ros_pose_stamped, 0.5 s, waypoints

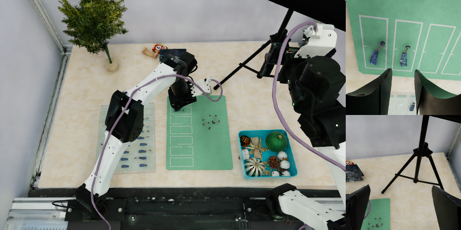R 315 -265 424, 99 -7 -11, -8 -100 -4, 86. L 401 20 45, 0 -23 -97, -99 -14 3, 34. Camera -155 16 959, 49 2 -87, 0 -100 -2
right_pose: {position: {x: 0.3146, y: -0.2652, z: 0.4242}, orientation: {x: 0.744, y: -0.043, z: 0.666, w: 0.009}}
right_gripper: {position: 0.0862}
left_pose: {position: {x: 0.4006, y: 0.0197, z: 0.0450}, orientation: {x: 0.749, y: -0.652, z: 0.077, w: 0.087}}
left_gripper: {position: 0.0340}

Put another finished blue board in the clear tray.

right_pose: {position: {x: 0.3146, y: -0.2653, z: 0.4242}, orientation: {x: 0.744, y: -0.044, z: 0.667, w: 0.009}}
left_pose: {position: {x: 0.4017, y: 0.0167, z: 0.0345}, orientation: {x: 0.747, y: -0.655, z: 0.083, w: 0.080}}
left_gripper: {position: 0.0338}
